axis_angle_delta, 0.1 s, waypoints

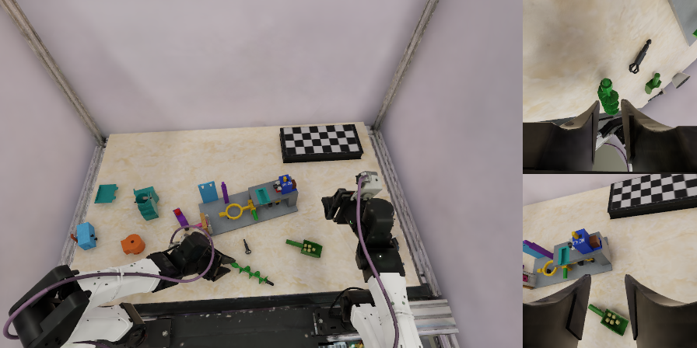R 282 -272 229, 93 20 -30, 10 -95 -30, 46. L 175 44 52, 37 -48 -80, 66 -46 59, 31. Camera -131 -43 983, 56 -3 -83, -6 -100 0

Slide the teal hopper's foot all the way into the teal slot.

right position: 0.0 0.0 0.0; rotation: -0.03 -0.84 -0.54 0.4; gripper: 4.7
left position: 0.0 0.0 0.1; rotation: 0.72 0.25 -0.65 0.5; gripper: 3.1
